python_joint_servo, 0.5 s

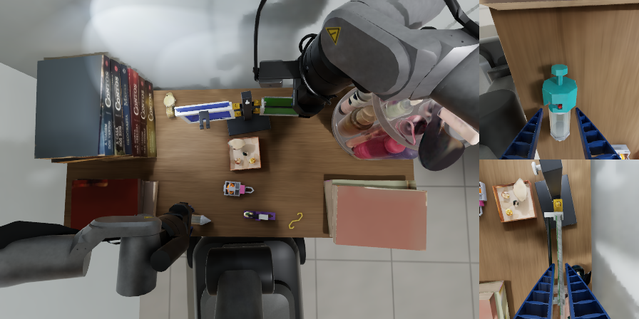R joints -95 -46 97 -60 66 -64 36, 492 -154 178, 2 15 -99, 100 -10 0, 15. L joints -61 54 -98 -124 46 61 -89, 198 142 21, 0 -4 -100, 99 -12 0, 44. Camera 319 -39 700, 7 4 -100, -5 -100 -5
right.servo_j([-1.650, -0.802, 1.695, -1.049, 1.150, -1.115, 0.626])
right.gripper.move(0.015)
left.servo_j([-1.069, 0.949, -1.708, -2.158, 0.800, 1.064, -1.550])
left.gripper.move(0.044)

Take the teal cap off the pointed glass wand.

right.servo_j([-1.662, -0.811, 1.692, -1.059, 1.148, -1.127, 0.630])
left.servo_j([-1.080, 0.959, -1.701, -2.174, 0.819, 1.075, -1.543])
left.gripper.move(0.000)
